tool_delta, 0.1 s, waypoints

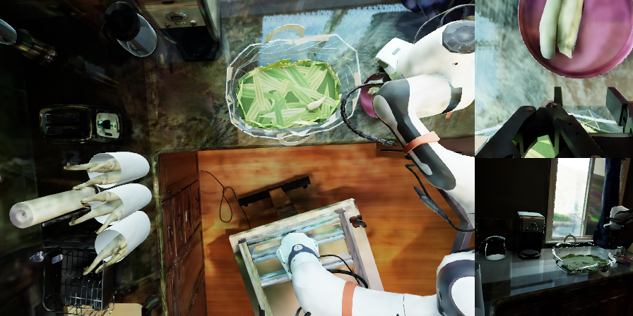R 447 748 212, 14 99 2, 5 2 -100, 48. Camera 1066, -7 100 -6, 100 7 0

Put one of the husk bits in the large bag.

R565481522496499509499
